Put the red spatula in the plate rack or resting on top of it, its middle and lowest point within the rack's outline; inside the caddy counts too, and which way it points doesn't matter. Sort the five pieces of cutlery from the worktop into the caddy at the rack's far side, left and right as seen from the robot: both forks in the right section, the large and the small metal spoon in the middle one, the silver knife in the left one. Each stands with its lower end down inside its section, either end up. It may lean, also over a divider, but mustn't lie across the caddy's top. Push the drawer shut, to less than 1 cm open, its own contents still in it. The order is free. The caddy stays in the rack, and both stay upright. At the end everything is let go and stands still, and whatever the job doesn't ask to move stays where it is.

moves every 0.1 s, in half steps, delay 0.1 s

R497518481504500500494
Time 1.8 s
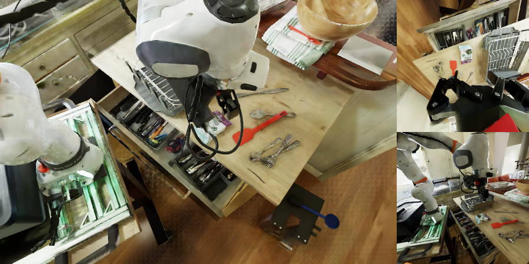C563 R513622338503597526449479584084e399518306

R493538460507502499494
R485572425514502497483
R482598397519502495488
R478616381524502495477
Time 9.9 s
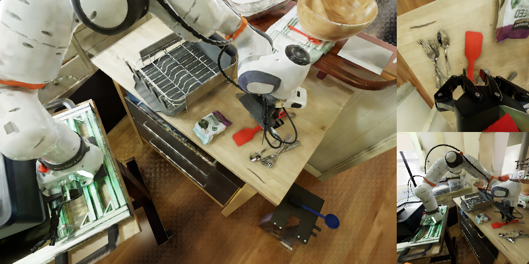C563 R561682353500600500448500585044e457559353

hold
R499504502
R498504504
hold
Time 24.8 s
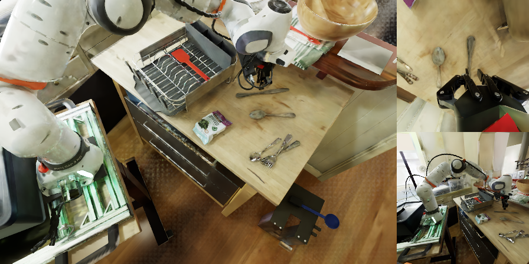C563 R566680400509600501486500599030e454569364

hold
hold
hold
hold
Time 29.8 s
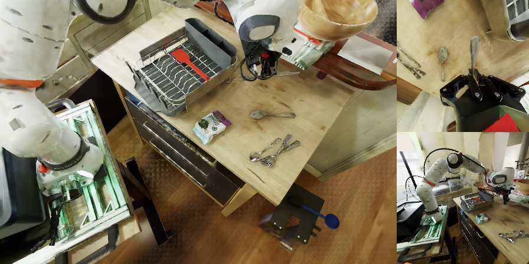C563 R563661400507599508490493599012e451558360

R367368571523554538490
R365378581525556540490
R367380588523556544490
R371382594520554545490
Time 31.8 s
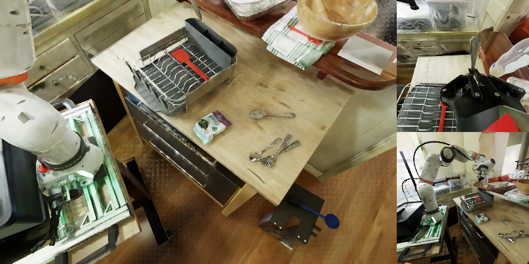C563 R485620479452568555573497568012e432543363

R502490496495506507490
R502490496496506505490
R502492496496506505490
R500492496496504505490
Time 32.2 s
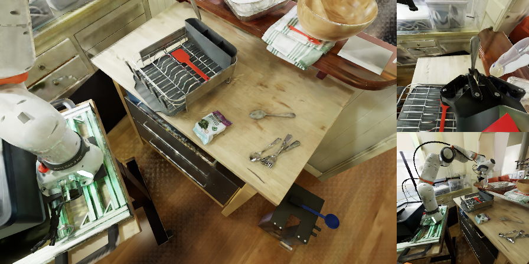C563 R485620479452568555574498567012e432544363

R500492496
R500492496
R499492497
R499494497
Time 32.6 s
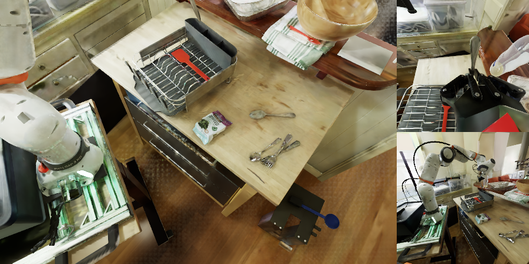C563 R486619479452568556576500565012e432543363

R497496497
R497498497
R497500497
hold
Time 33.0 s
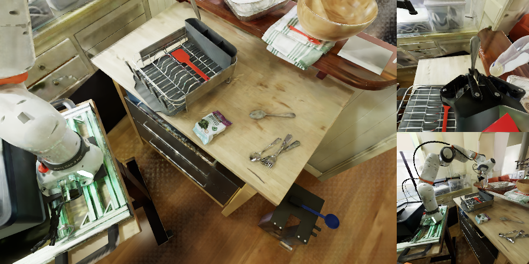C563 R486618479452568556576500565012e432543363

hold
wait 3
R503524497
R505546493
R508572490
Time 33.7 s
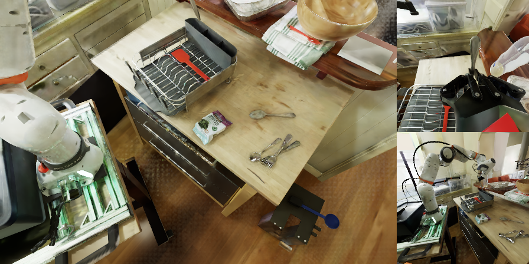C563 R485619479451568555575501566012e432544363

R512596487
R515606489
R518608492504502495490
R517594496506502496490
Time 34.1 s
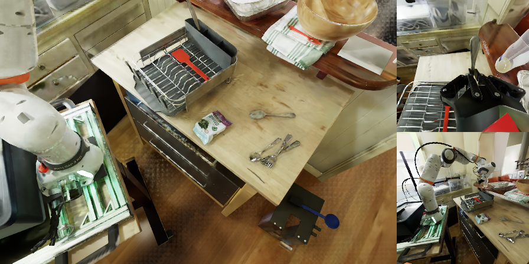C563 R486630476450569553575503566012e434546365

R515578500506502496490
R513564501506502496490
R512556503508502497490
R509552504508502497490
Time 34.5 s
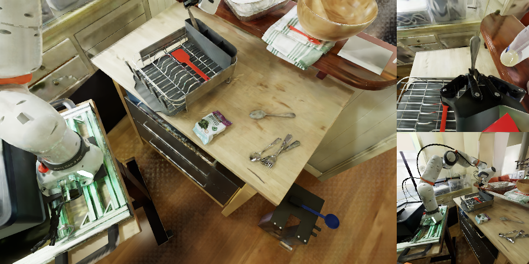C563 R488641474450569552575503566012e435550367

R509550504508502497490
R507538503506502496517
R507526505506502496517
R505516509506502496517
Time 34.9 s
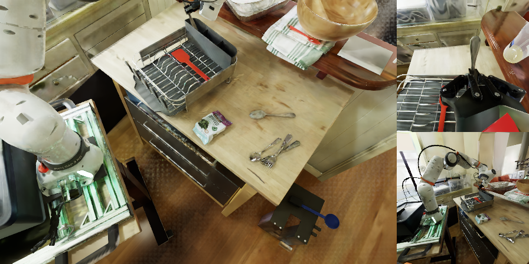C563 R488646474450569553575503566015e437552368

R505512509506502496510
R505512509507502494500
R505512509507502494500
R502512505506502496500
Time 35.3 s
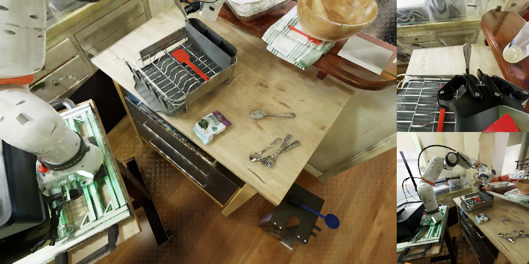C563 R489646474451569553575502566028e437552368

R500512500
R499508497
hold
hold
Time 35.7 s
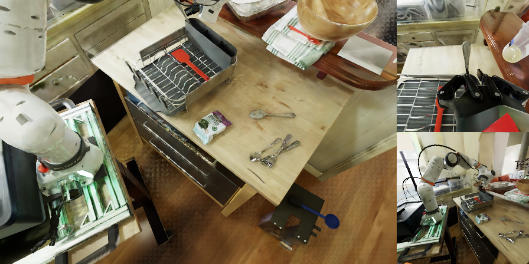C563 R489648475452568555575500566028e437552368

R500496500
R500496500
R500496500
R500496500
R500496500
R500496500
R500496500
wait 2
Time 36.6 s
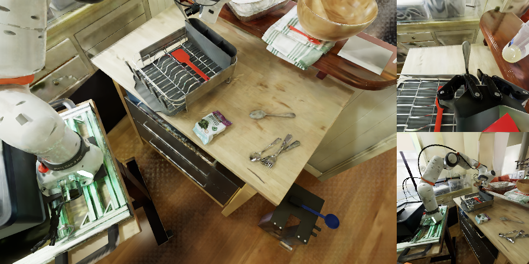C563 R489648475452568555575499566028e437552367

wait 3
R507478488
R515454478499498497500
R537422452497496490500
R555400425493492484500
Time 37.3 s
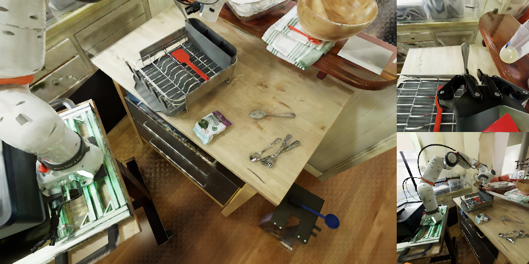C563 R491645474454568556576497565028e437550366

R575422390488486476500
R588454365484482470500
R593494352481478466500
R593522348482474465500
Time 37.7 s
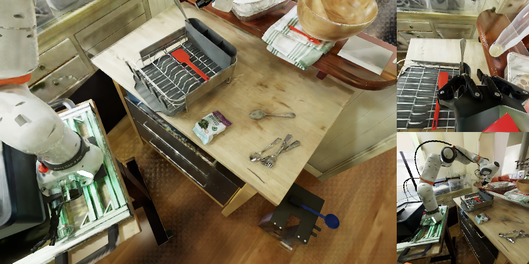C563 R504633461462576552572489569028e437544360

R591534351480472464500
R592536354481472462500
R597532358482474460500
R601528360483474458500
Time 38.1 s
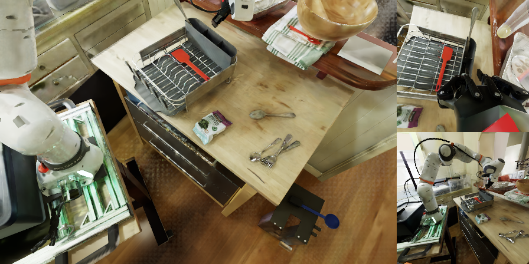C563 R520637440471586541561483577028e438542356

R601528360480474459500
R601530360480474459500
R600540362479472461500
R599548363478470463500
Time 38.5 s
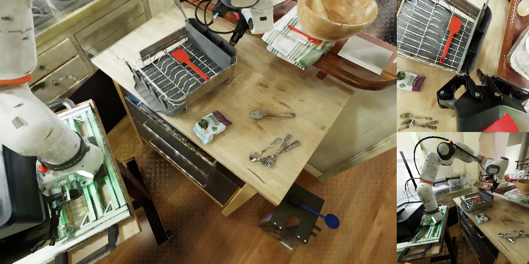C563 R536642419486594532548479585028e440542354

R598562367478468465500
R600574372475468466500
R601590379472468469500
R602604384471466471500
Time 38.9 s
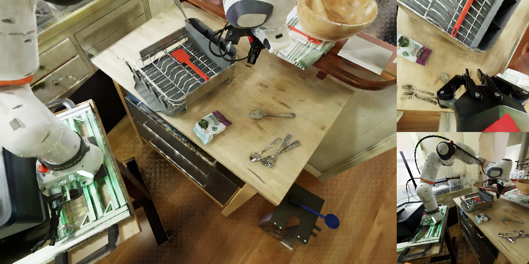C563 R550649399499597522533479592028e443543352

R600612388469466474500
R601616390468466474500
R598614398469466476500
R599608407470468479500
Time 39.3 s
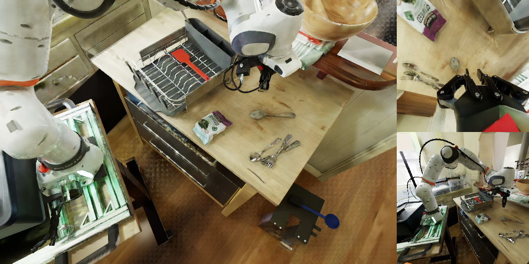C563 R562665382509599511518488598028e450550353

R585590431476472484500
R572574452481478488500
R552546478486482492500
R538524496492486494500
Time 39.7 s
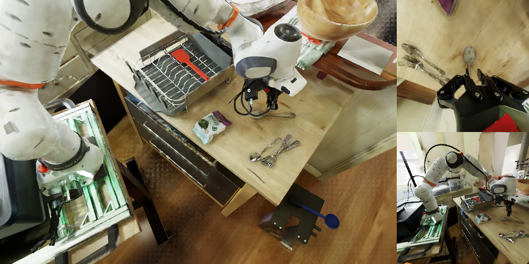C563 R571678370515599502508497600028e456558354

R528510505493490497500
R523502507494492498500
R519502506494492498500
R518506503496494498500
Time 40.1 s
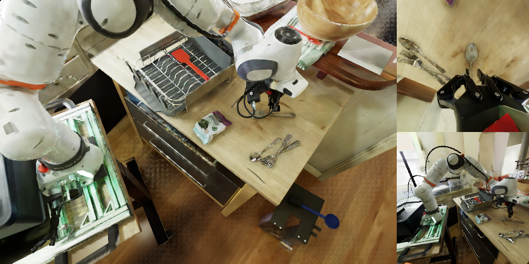C563 R573679369517599501505498600028e457561354

R514508502496494498500
R511508500
R506506500
hold
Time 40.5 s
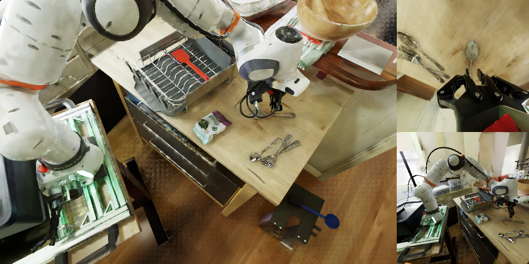C563 R575680370518598499503500600028e458563355

hold
R497496501
R496496500
R494498500
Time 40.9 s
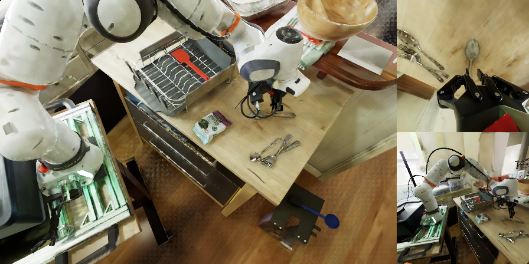C563 R575680370518598499502500600028e459563355

R494498500
R494498500
R494498500
R494498500
R494498500
R494498500
R494498500
R494498500
R494498500
R494498498
R496496500
R496496500
R497496501
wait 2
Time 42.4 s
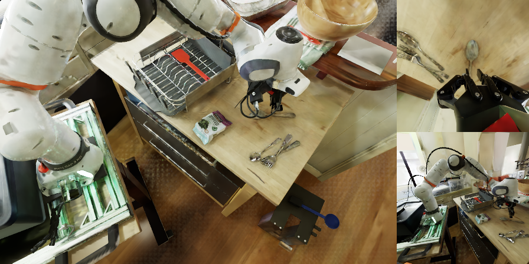C563 R575680370518598500502500600028e458563354

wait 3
R499520502
R498536504499498502500
R499554502
R506564500
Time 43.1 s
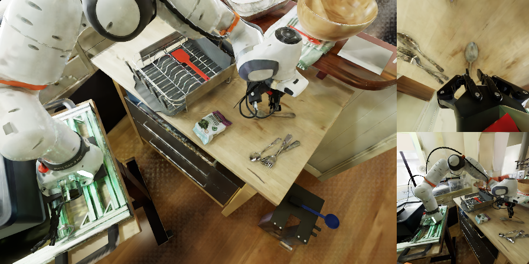C563 R573681370516599500502500600028e458563355

R512564496
R520558498
R528544501500502494500
R532534502501502492500
